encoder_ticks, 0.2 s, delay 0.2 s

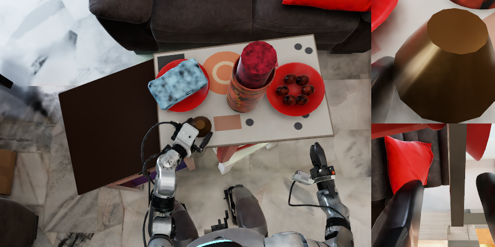R joints 20 -42 1 33 -48 -27 -45, 219 -362 813, 100 -7 -1, 1 0 100, 38. L joints -32 8 -16 -4 3 53 -35, 359 -34 856, 56 -69 -45, -77 -64 2, 65. Camera 145 0 1852, 23 1 -97, -24 -97 -6
2278,1572,2065,2418,1501,1744,1535,38,1680,2134,1867,2006,2077,2648,1653,65

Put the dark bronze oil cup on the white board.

2278,1572,2065,2418,1501,1744,1535,36,1691,2120,1852,2045,2081,2594,1666,45
